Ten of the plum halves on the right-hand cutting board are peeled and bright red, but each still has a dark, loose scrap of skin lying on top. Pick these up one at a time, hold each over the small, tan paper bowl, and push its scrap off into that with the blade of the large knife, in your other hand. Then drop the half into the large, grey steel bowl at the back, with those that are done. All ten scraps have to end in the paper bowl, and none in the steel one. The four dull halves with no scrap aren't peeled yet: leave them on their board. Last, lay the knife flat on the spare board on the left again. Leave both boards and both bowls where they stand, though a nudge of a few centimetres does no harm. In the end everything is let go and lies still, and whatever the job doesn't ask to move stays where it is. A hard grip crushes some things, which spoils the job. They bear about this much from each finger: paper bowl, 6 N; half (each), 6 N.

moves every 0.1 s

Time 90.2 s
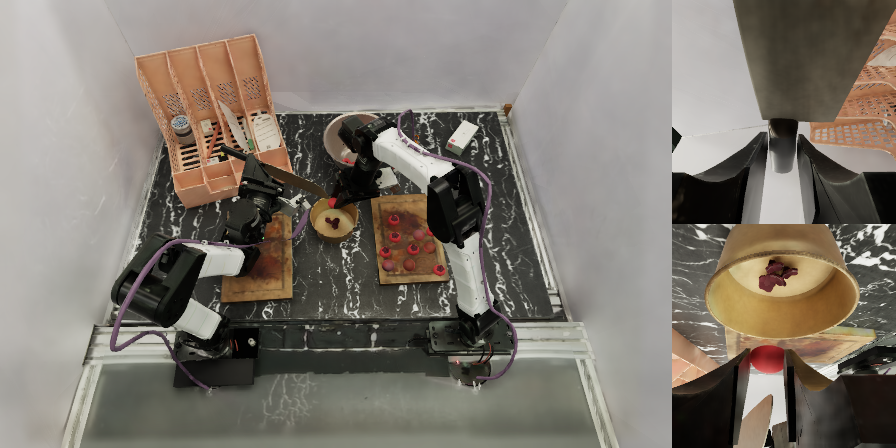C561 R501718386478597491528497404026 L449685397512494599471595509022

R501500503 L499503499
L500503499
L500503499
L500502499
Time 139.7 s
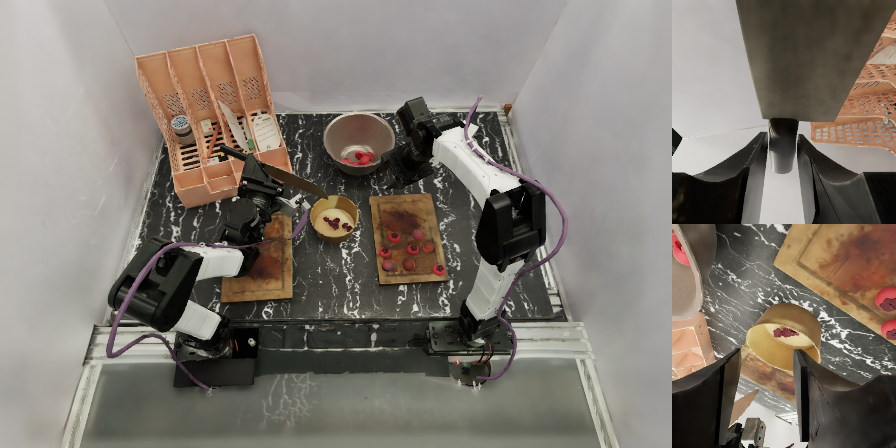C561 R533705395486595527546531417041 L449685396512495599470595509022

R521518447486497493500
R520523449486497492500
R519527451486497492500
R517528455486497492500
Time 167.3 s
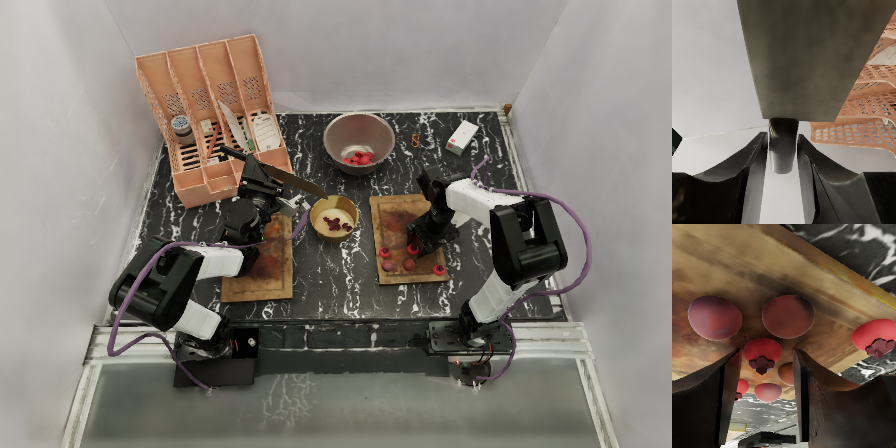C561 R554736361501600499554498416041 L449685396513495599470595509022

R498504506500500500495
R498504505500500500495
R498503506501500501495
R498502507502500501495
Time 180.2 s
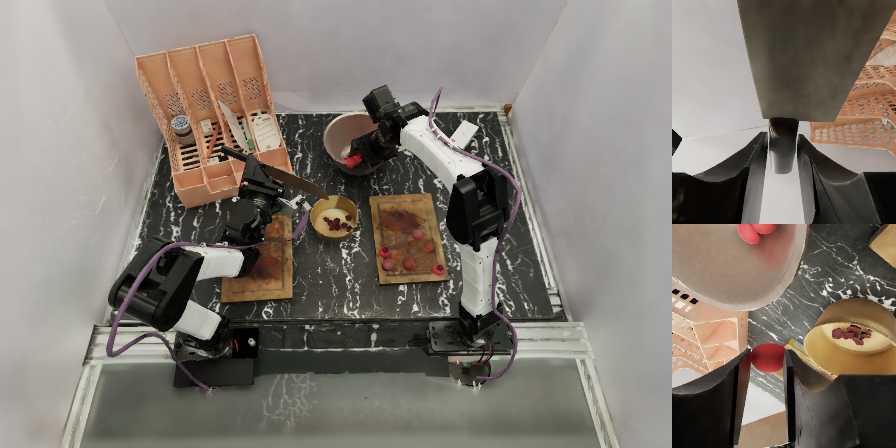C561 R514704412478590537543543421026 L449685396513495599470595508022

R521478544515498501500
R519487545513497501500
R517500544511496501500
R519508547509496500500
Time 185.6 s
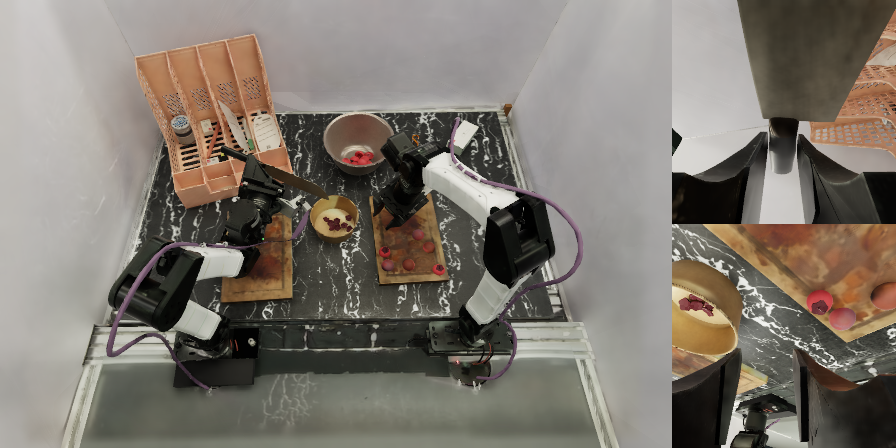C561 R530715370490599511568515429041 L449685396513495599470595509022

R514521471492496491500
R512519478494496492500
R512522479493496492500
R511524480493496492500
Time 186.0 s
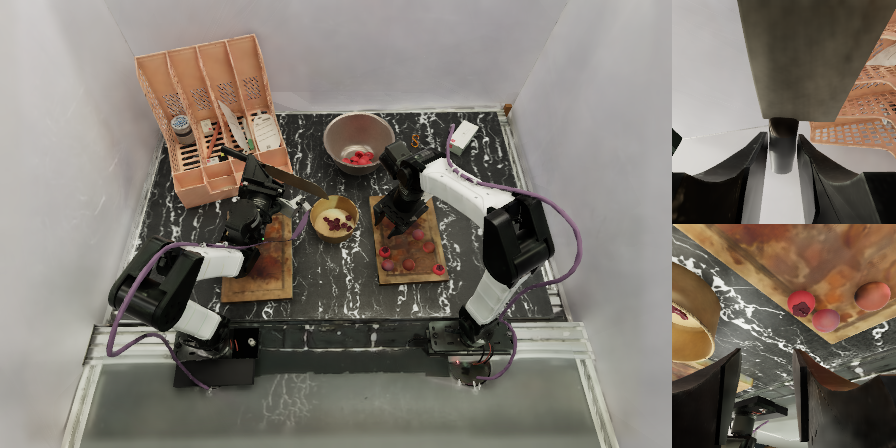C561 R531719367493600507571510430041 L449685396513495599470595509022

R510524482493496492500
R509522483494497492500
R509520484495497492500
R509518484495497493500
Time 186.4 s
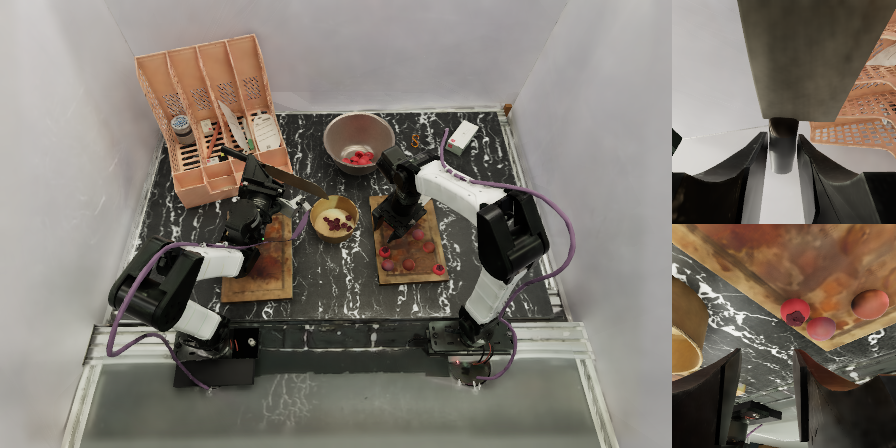C561 R531723366494600504573507432041 L449685396513495599470595509022

R510518484495497493500
R511517484495498493500
R511513484495499493500
R511510484495500493500
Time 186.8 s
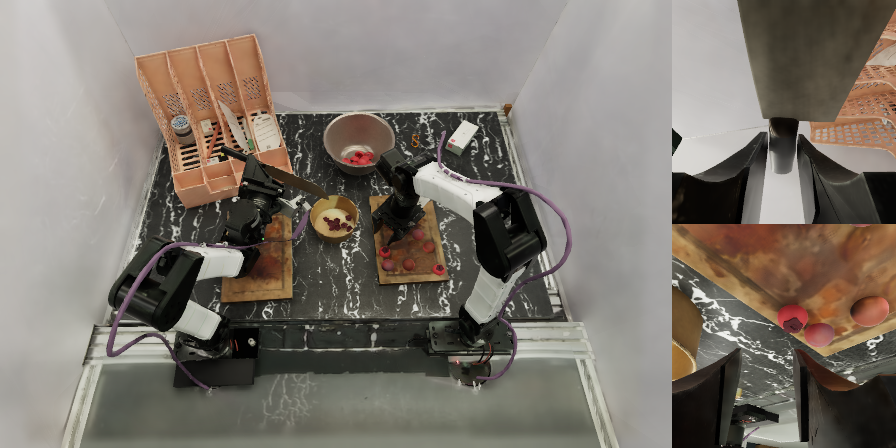C561 R531725366495600503573505432041 L449685396513495599470595509022

R511508485495500493500
R511508485495500493500
R511508485496500493500
R510507486496500494500
R510507486496500494500
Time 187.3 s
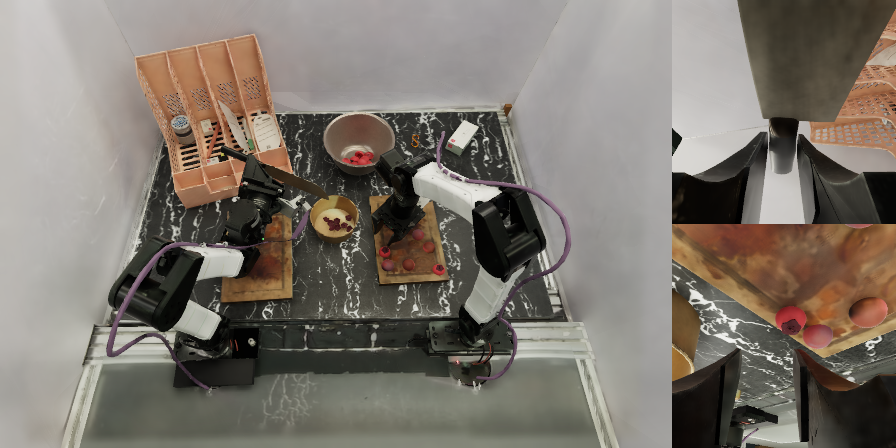C561 R531726365496600502574504432041 L449685396513495599470595509022

R509506487496500494500
R508504489497500495500
R506502492497500497500
R504501495
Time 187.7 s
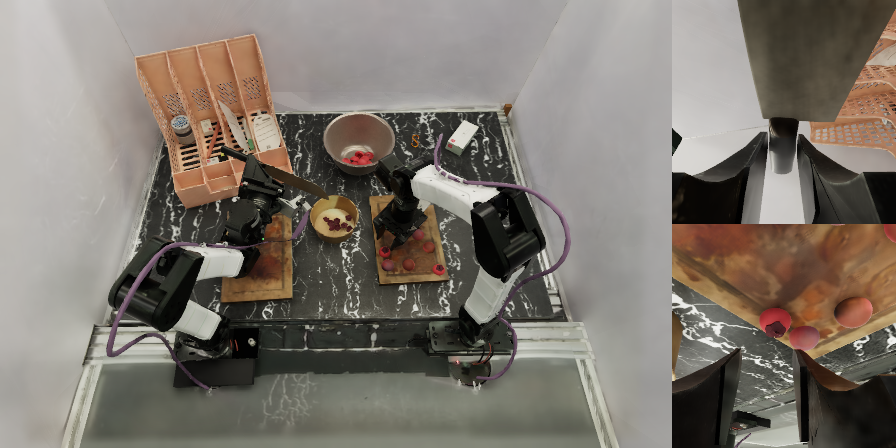C561 R533727362501600500574499433041 L449685396513495599470595509022

R502500498
R501499500
hold
hold
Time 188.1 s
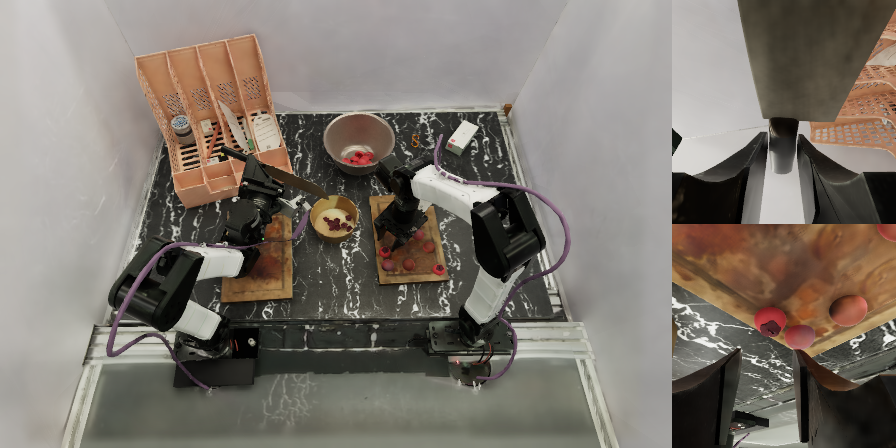C561 R534727362501600498574498433041 L449685396513495599470595509022

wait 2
R498508502502501501500
R497516504
R498521504
R497522507503501502500
R496519508503500502500
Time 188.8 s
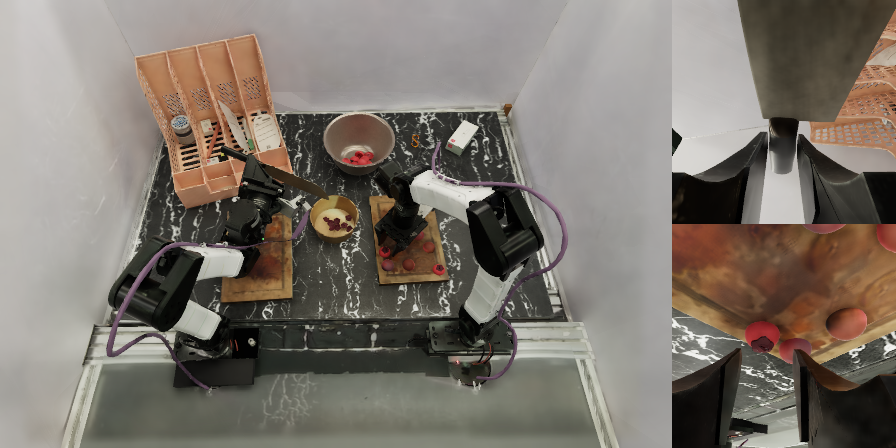C561 R535733360502600497574497433041 L449685396513495599470595509022

R495517507503500502500
R495513507503500502500
R497511505
R497508505
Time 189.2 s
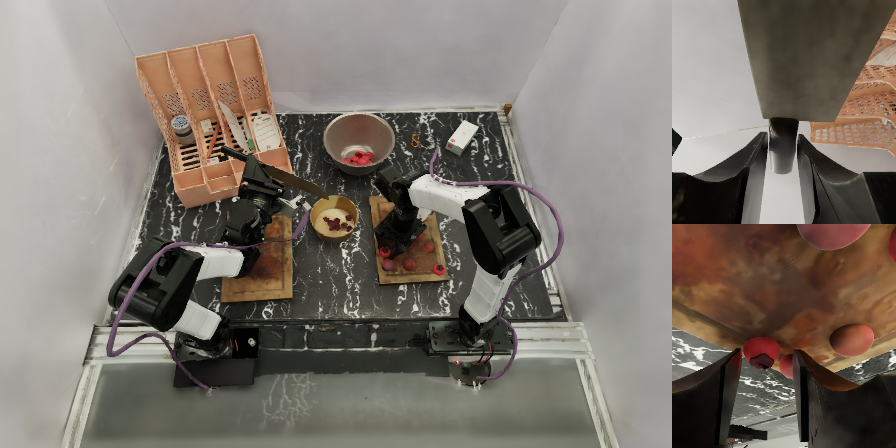C561 R535736360502600498574497433041 L449685396513495599470595509022

R497505505
R496503506502500501495
R496503506501500501495
R497503506501500501495
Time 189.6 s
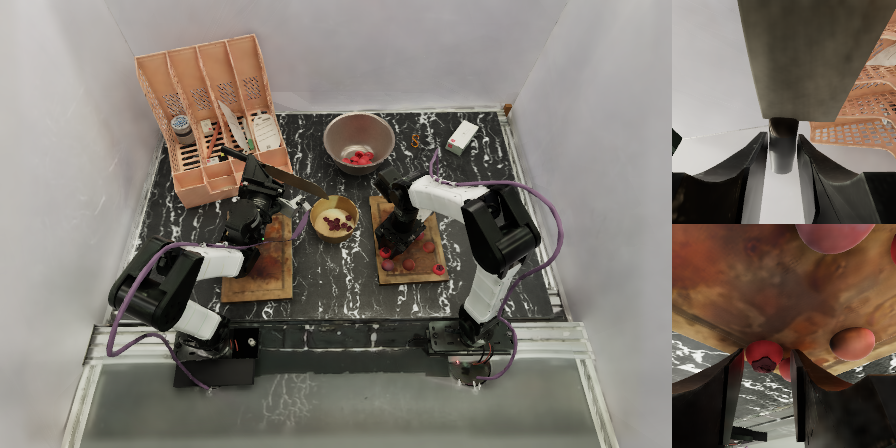C561 R535737360502600498574497433037 L449685396513495599470595509022

R497502506501500501495
R496500506502500501495
R497500505502500501495
R497500505501500501495
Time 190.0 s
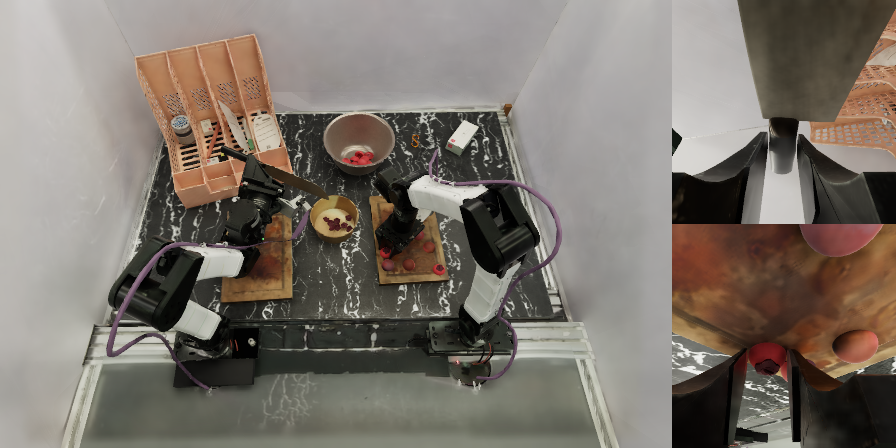C561 R534737361501600498574498433031 L449685396513495599470595509022

R497500504501500501495
R498500503501500500495
R499500502501500500495
R499500502501500500495
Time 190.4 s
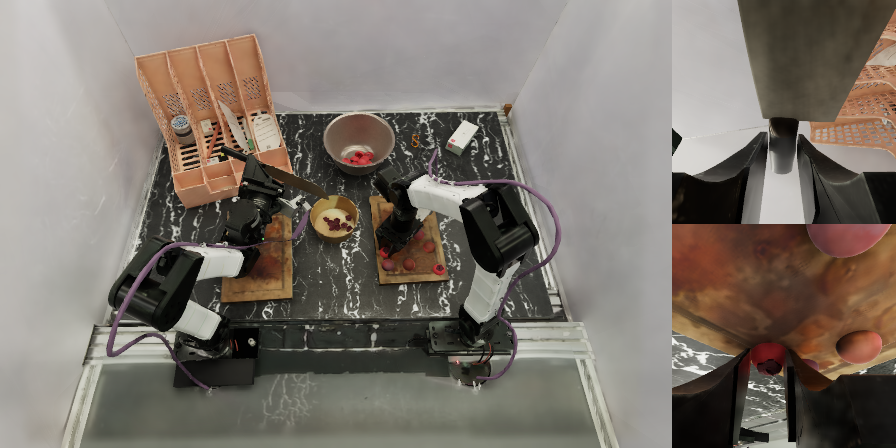C561 R534737361501600499574498433026 L449685396513495599470595509022

R499500502501500500495
R500500501501500500495
R500500501500500500495
R500491501500502500508
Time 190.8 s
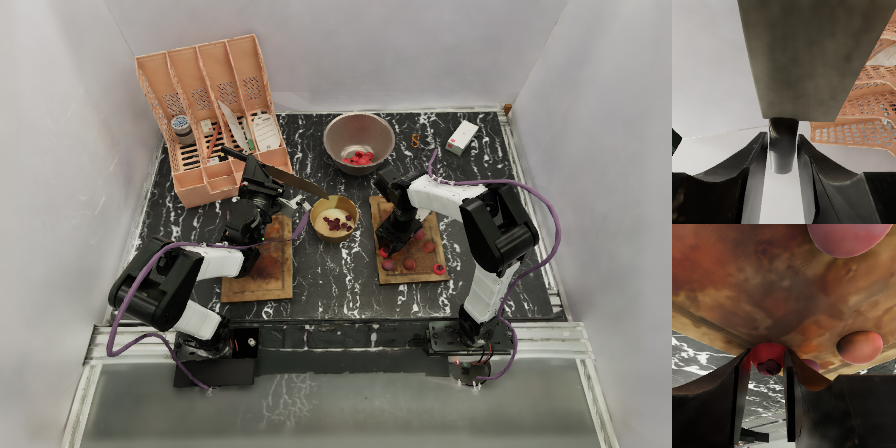C561 R534737361501600499574498433026 L449685396513495599470595509022

R500481501500504500500
R497467505500508500500
R496454506499512501500
R494451509498515501500
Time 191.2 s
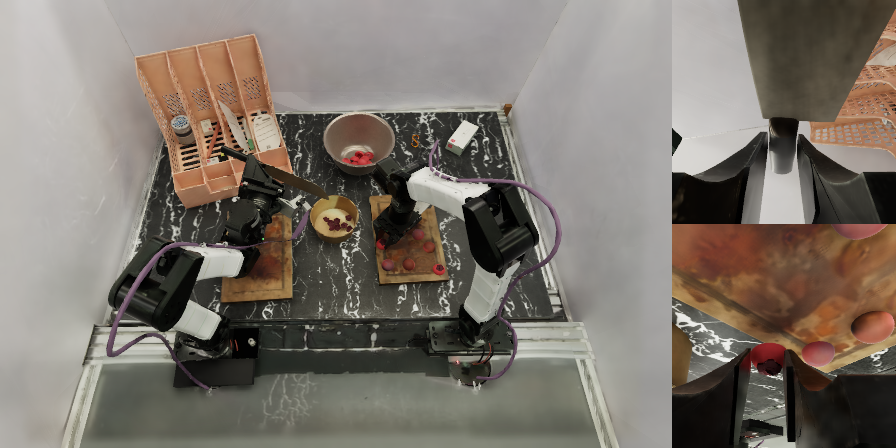C561 R531730366500600501569501428026 L449685396513495599470595509022

R494453510497516502500
R492462513495518503500
R490471515493519503500
R486484518491519504500
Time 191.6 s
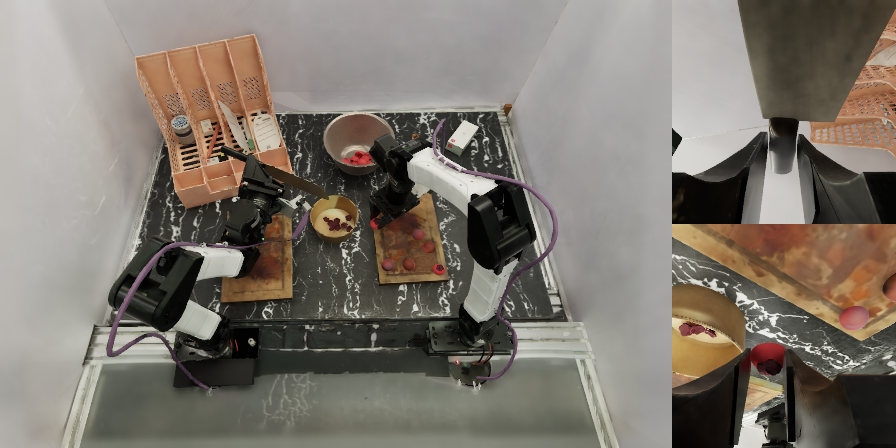C561 R527719374497600503557505418026 L449685396513495599470595509022

R483492520490519505500
R478494521490518506500
R475494522491518507500
R468493519492517509500
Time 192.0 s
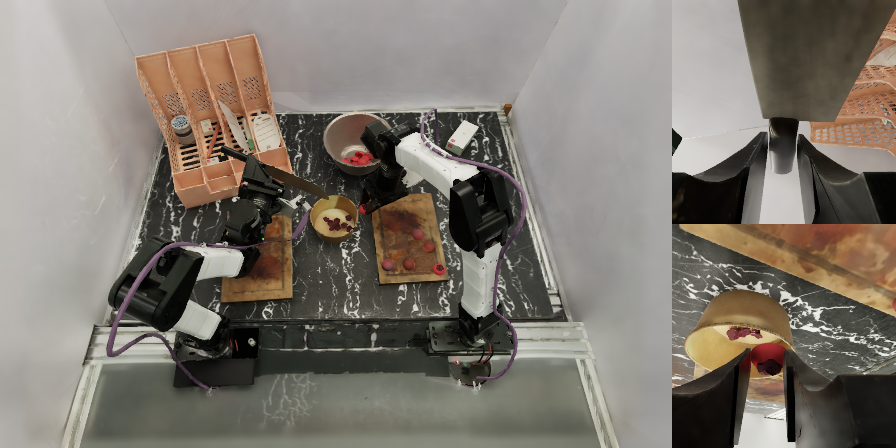C561 R520720385493600500543503410026 L449685396513495599470595509022

R465493513491515510500
R471493505492512508500
R471492497492508508500
R472492489493505508500
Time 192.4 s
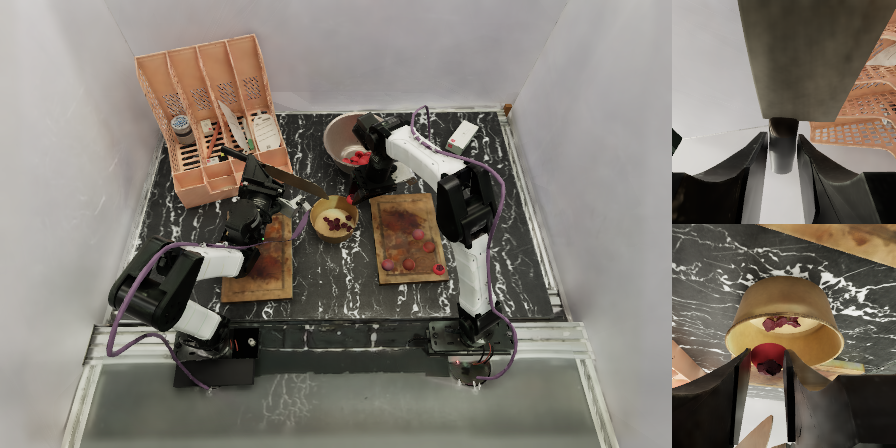C561 R512720391487599498532503405026 L449685396513495599470595509022

R471491486493503508500
R474492487494502508500
R477492490495502507500
R481493491495502506500
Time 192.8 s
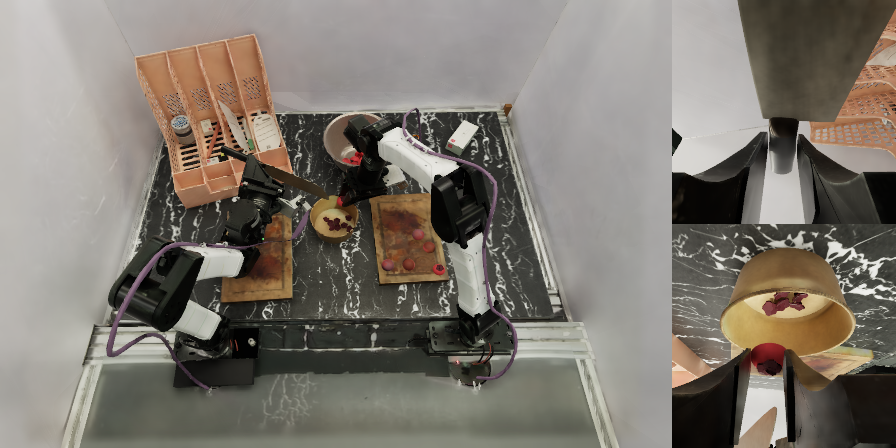C561 R506720389483598496529501404026 L449685396513495599470595509022

R482492493496502506500
R482492493496501506500
R483492492496501506500
R488493492497500505500
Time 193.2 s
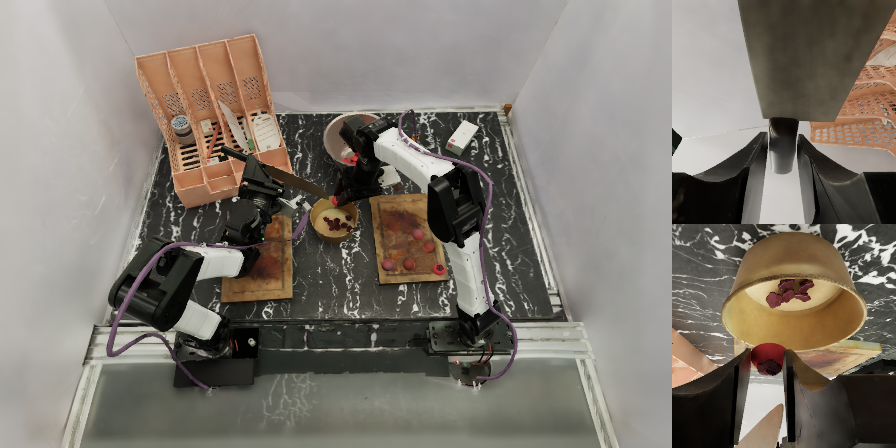C561 R503720389481598495527500404026 L449685396513495599470595509022

R493493491497499503500
R495493492498499503500
R496493493498498503500
R496493492498498503500
R496493493498498503500
R496493493498498503500
R496493492498499503500
R496493493498499503500
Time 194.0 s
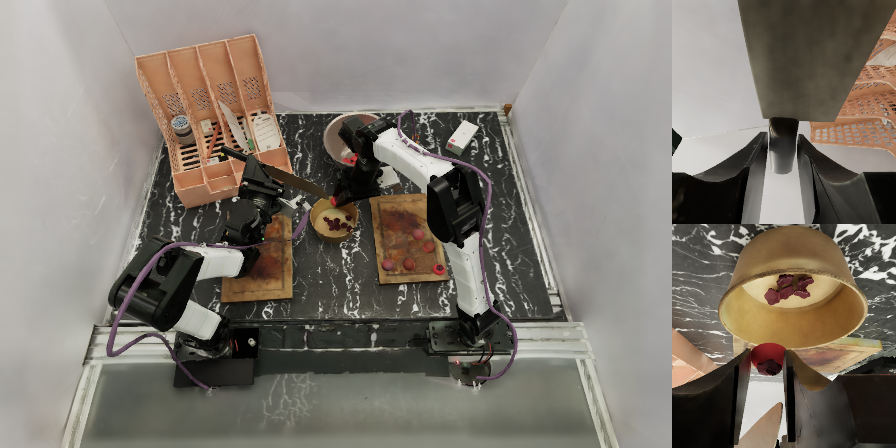C561 R502720388480598494527500404026 L449685396513495599470595509022

R497493493498499502500
R498494494
R499495496
R500495498
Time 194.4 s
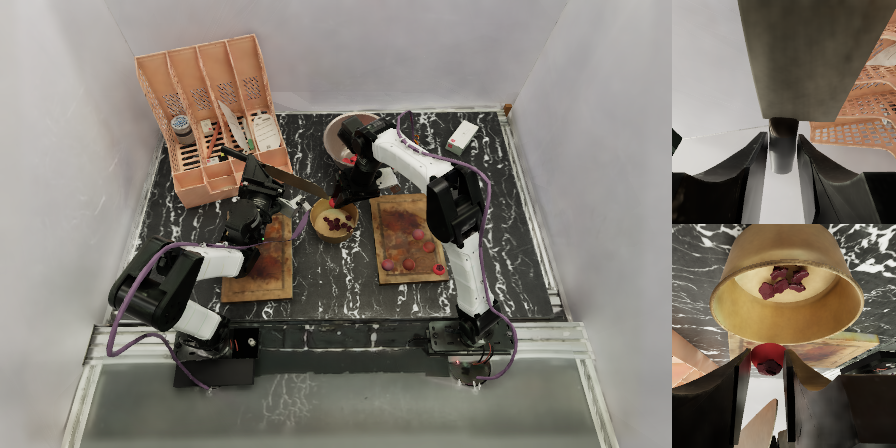C561 R501719387479597492528498404026 L449685396513495599470595509022

R501495499
R501495501
R500495501
R500495502
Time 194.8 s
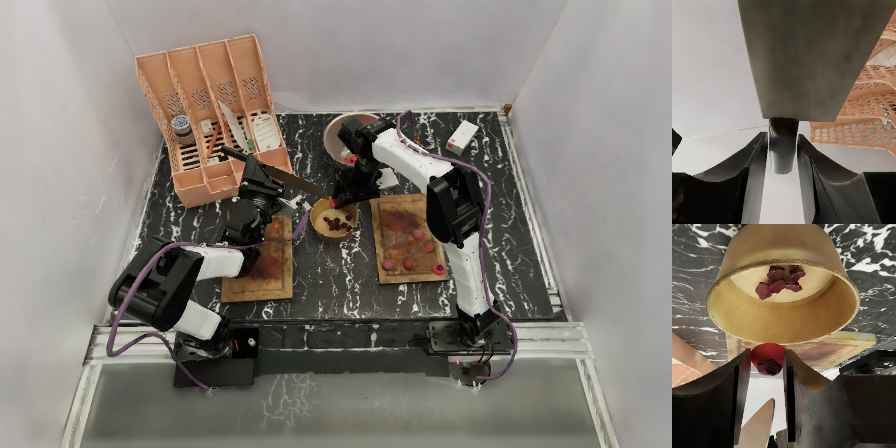C561 R501719386479597491528497404026 L449685396513495599470595509022

R500496502
R500497502
R500497501
R500498501
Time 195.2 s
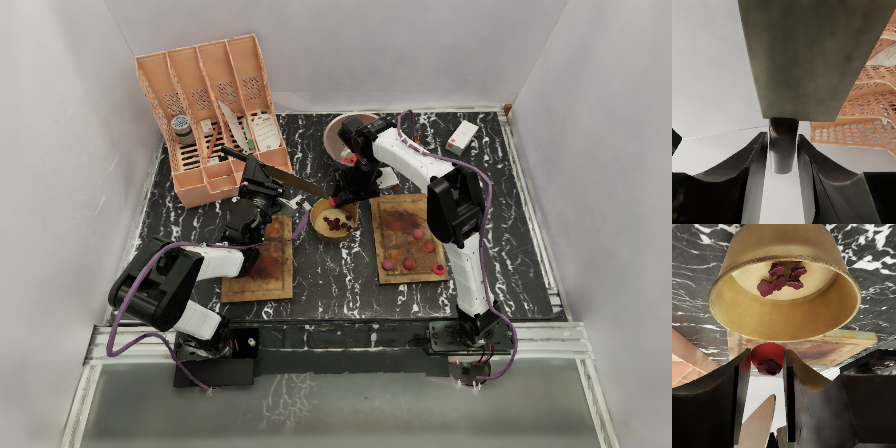C561 R501718387478597492528498404026 L449685396513495599470595509022

hold
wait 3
R496499498498499503500 L502501500
R492496494496499506500 L504501500500501501490
R490495493495499507500 L505502499
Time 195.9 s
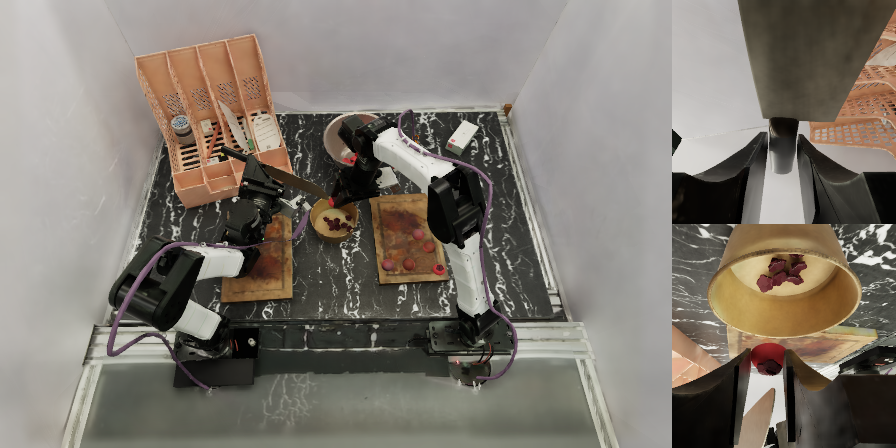C561 R500717386476597491528498404026 L449686396513495599470595508022

R489494492495499508500 L505501499500501500490
R490494492495499508500 L506499499
R489494492495499508500 L506499499500502500490
R489494492494499508500 L505499499
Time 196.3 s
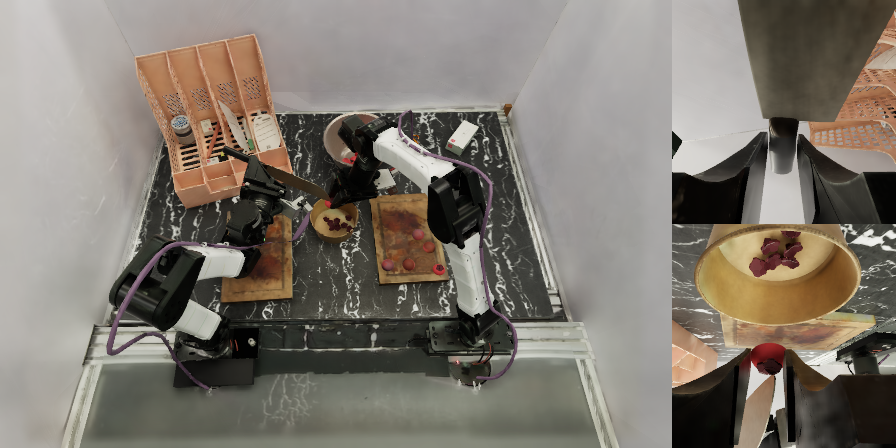C561 R498716385471595487529496404026 L451686396514495599470595509022

R489493491494499508500 L505499499
R488492490494499509500 L506500499
R487492490493499509500 L507500498500502501490
R487491490493499510500 L507500499
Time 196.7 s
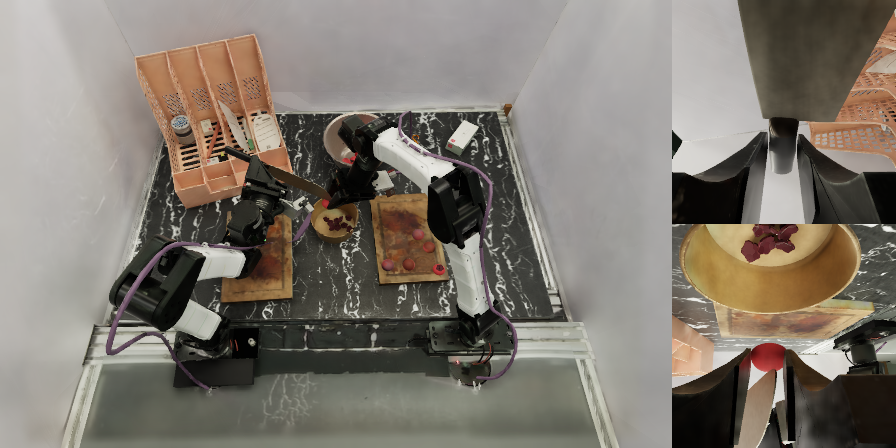C561 R496715383466593483529494405026 L452685396515495599471595510022

R487490490493499510500 L506501499
R489492491494499508500 L505502499
R492494494496499506500 L504502500
R501502501501500499500 L499502501
